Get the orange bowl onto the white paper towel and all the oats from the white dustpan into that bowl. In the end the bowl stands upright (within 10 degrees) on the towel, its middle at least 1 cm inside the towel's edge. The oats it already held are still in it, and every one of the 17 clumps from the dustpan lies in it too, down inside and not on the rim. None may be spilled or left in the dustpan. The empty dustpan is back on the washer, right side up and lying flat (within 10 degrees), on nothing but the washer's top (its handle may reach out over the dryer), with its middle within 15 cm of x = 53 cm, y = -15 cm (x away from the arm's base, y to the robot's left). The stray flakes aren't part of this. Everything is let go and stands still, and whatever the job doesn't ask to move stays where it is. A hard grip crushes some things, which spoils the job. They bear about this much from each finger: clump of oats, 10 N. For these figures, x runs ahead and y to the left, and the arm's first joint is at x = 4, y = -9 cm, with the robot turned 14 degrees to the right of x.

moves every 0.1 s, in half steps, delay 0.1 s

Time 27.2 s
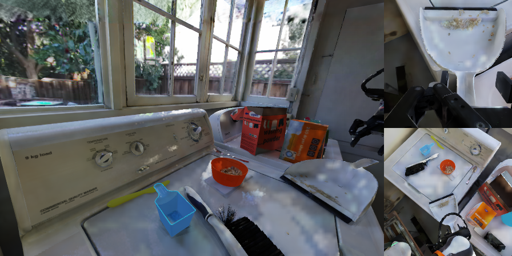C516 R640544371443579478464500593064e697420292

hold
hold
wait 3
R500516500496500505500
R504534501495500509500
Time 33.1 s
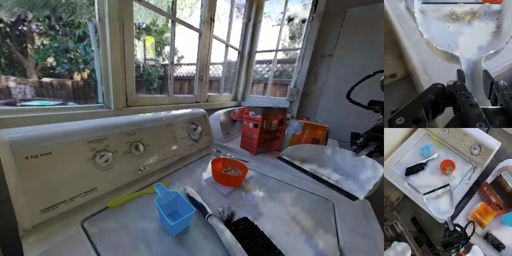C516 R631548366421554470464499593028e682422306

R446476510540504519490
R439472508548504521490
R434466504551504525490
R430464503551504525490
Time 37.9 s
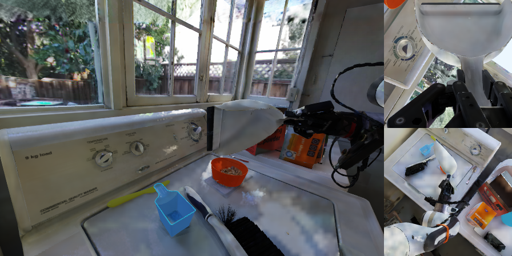C516 R566521368403499524488416448028e671422301

R506500495
R504498501
R501500503
hold
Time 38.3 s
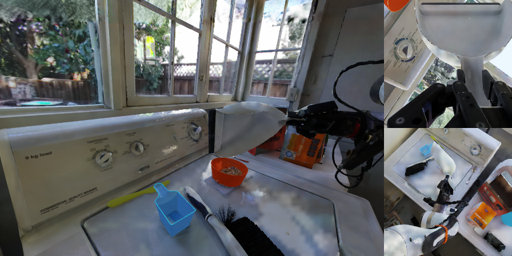C516 R567521367403500524487417446028e673421300

hold
hold
hold
R499502504
R499502504
R499502504
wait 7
R508492502490502497490
R518480502483502495490
R531466501471504493490
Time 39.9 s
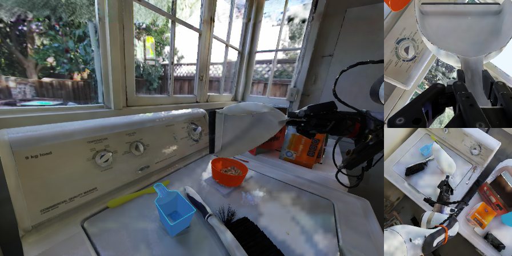C516 R568522368403502524485416447028e674421300

R544450499461506492490
R556444497454510492490
R563444495452512491490
R566450490451512491490
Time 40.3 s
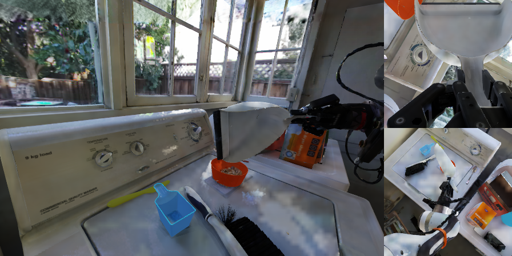C516 R572519369404514526477410464028e684420296

R567458486449510490490
R566468483449510490490
R564474483449510490490
R562488482449510490490
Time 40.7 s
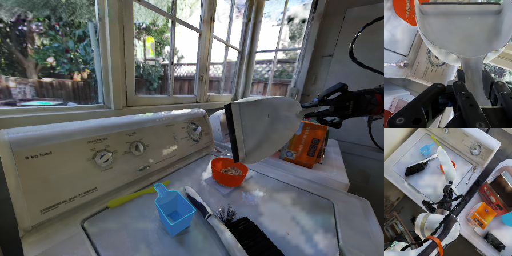C516 R581515370408528526468406488028e698421291

R561500479447510489490
R561516479447512489490
R560528481447512489490
R557538478447512489490
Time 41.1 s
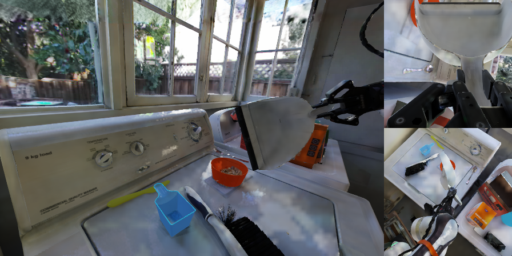C516 R590516371412541522460409512028e706422288

R555544478445510489490
R553548479445512489490
R554548481445512489490
R555548484445512489490
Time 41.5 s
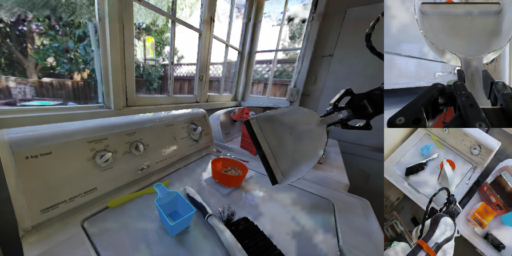C516 R599524370417553514454419536028e709423288

R555550484445512489490
R555556486445512489490
R555560486443512486490
R554562488442510486490
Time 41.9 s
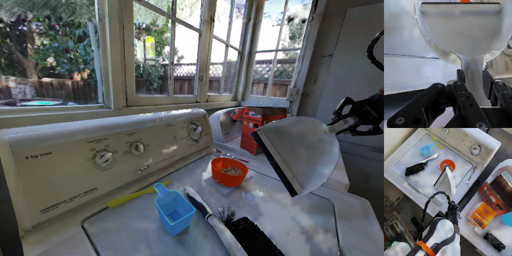C516 R607530370421561505452433557028e707423287

R553558492442510486490
R551556497442510486490
R550556501442512484490
R550560501443512482490
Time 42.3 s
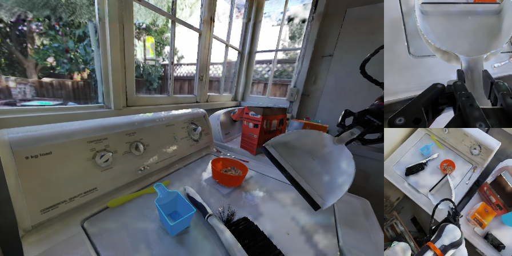C516 R616539369426566492451453574028e701421290

R550562501443510482490
R548564501443510482490
R544560501447508483490
R532548500458506487490
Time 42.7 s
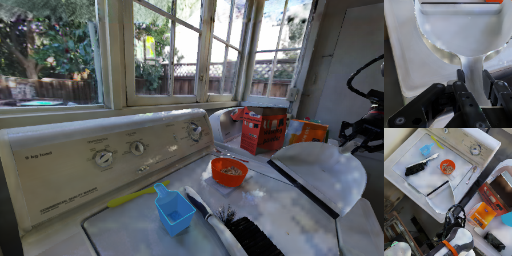C516 R623546370430568481452474584028e691421297

R523544499466506489490
R516536497471504493490
R510530495474506496490
R506522495477506499490
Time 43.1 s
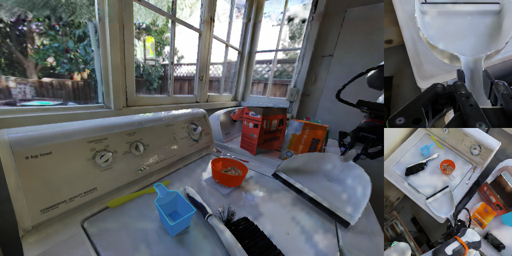C516 R629554371435570471452491587028e679422306

R499516496481506500490
R495512496484506503490
R493510496486506504490
R493512496488506505490
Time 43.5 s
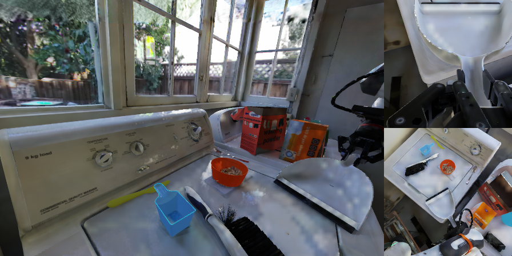C516 R631558371436570468452497588028e674424310

R491512495490506505490
R491512495492506504490
R491510495492504504490
R489506494494504505490
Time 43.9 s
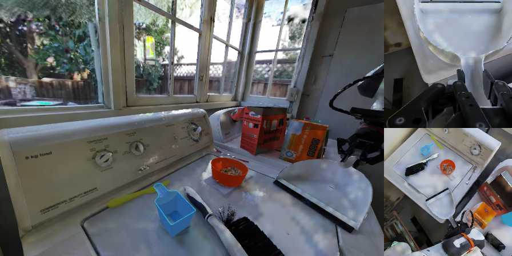C516 R631559371436569467453499588028e672425311

R489504494494504506490
R489502494494502506490
R489500494496502507490
R490500493496502507490
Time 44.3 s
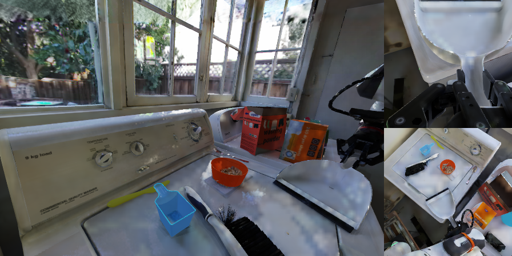C516 R631560371436569467454500589028e671425312

R490498493496502505490
R494496494
R495496496
R496494499
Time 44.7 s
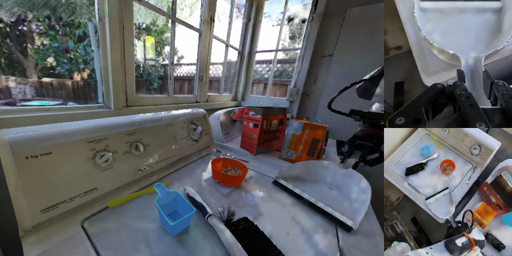C516 R630561370435568466454500589028e670426313

R498496499
hold
hold
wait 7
R500498500500500500523
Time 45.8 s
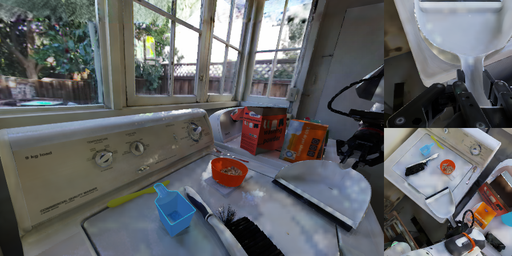C516 R630560370434567466454500589028e670426313

R500498500500500500523
R501498498500500500523
R501500498500500500515
R501502498500500500506
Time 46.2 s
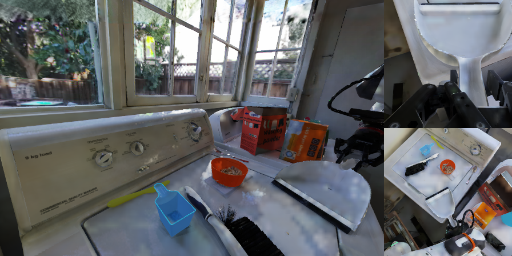C516 R629560370434567466454500589047e671426313

R503504497
R503504497
R503504497
R503504497
R503504497
R503504499
hold
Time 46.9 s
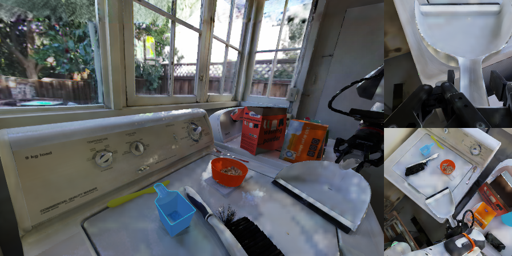C516 R629560370434567466455500589050e671425313

R502474501
R500448500
R502418501
R502396501
R502400501
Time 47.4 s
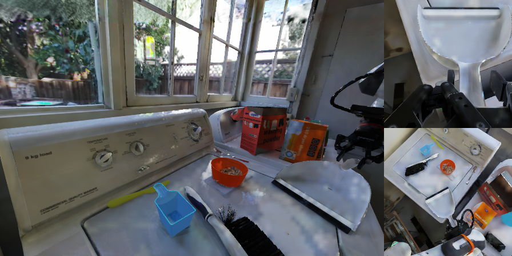C516 R629555370435567465453499588050e675424310

R503416499
R502446494
R503474490497504497500
R505492491495502496500
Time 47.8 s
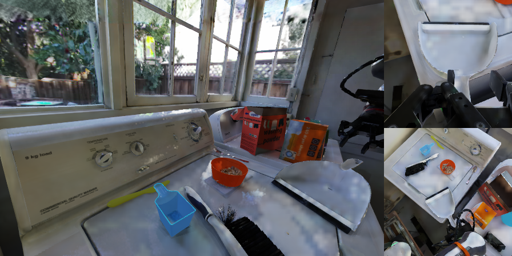C516 R629544371433567467453497588050e685421302

R504500493495502494500
R506502495495502494500
R505502497495502494500
hold
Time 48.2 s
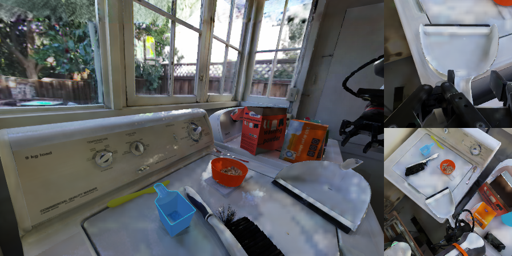C516 R629543370433566466454499589050e686421301

hold
hold
hold
R497498501
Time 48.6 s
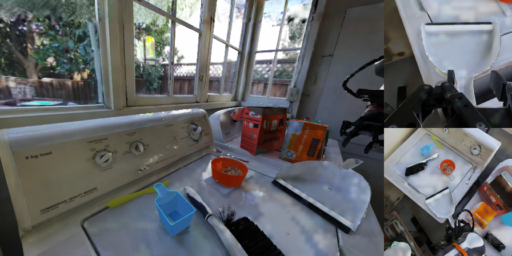C516 R630543370434567466455501589050e686421301

hold
hold
hold
hold
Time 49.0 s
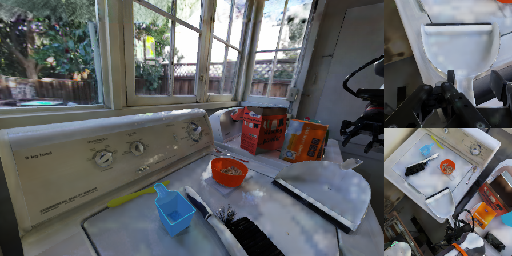C516 R630542370434567466455500589050e686421301

hold
hold
hold
hold
